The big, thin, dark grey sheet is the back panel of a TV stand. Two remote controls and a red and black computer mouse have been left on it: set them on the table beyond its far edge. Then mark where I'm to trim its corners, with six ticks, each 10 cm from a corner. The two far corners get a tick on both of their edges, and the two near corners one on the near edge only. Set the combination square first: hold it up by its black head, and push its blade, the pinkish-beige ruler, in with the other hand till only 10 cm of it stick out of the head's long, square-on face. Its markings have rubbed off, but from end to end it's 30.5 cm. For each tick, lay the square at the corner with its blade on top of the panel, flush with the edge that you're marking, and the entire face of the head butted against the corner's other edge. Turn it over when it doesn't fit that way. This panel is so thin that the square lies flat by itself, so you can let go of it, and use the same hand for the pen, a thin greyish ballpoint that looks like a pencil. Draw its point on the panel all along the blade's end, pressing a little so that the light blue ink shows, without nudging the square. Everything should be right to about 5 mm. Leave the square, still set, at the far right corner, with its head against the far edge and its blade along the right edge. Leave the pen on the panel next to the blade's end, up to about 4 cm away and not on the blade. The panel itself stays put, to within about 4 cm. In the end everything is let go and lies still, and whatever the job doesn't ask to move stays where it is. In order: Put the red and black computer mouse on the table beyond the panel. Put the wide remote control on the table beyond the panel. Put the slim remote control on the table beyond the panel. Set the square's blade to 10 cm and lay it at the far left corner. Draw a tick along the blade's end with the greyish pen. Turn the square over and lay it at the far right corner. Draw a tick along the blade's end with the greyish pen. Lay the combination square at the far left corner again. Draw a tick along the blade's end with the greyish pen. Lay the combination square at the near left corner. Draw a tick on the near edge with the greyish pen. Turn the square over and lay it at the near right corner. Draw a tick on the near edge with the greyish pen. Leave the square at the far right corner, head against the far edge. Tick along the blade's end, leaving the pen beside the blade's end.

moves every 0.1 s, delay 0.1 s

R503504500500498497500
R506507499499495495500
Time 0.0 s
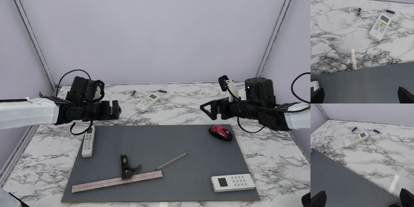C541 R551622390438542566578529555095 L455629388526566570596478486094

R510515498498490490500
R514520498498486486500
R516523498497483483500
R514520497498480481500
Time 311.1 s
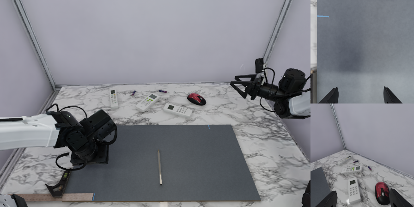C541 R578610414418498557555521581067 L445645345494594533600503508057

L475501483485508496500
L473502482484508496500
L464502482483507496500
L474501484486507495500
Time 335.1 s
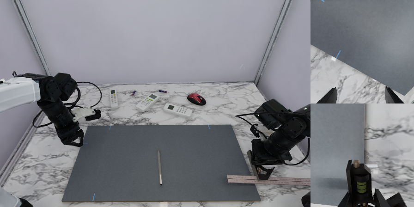C541 R586648343488598518599512500028 L432635359515598509554500416061

R524534468481502487490 L501500502
R525532467480502487490 L501500502
R525530467480502487490 L501500502
R525530467481502487490 L501500502
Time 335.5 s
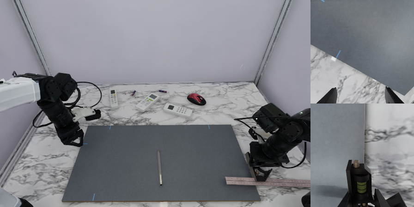C541 R586652343489598518599512500028 L432635359515598509554500416061

R525531466481502487490 L501500502
R525529465480502487490 L501499502
R525526465480502487490 L501499502
R525523465480502487490 L501499501
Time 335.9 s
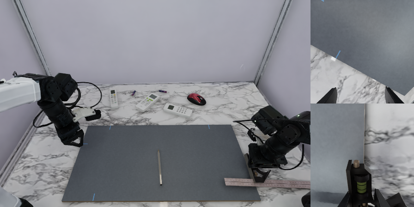C541 R586654344489598518599512500028 L432635359515599509554500416061

R525522465480502487490 L501499501
R526522464480502487490
R526522464480502487490
R525520465481502488490
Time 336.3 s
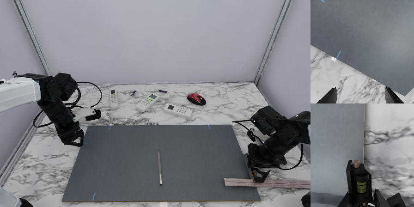C541 R586655343490598517599510500028 L432635359515598509554500416061

R522515467483501490490
R517509471486501492490
R516509471486500492490
R516508472487500492490
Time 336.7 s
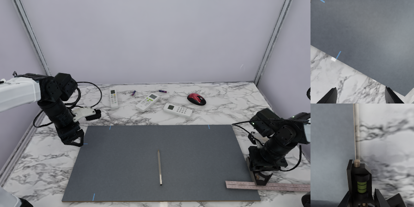C541 R588657342492599513600508498028 L432635359515598509554500416061

R515507472487500492490
R515506472488500493490
R515506472488500493490
R514505472488499493490
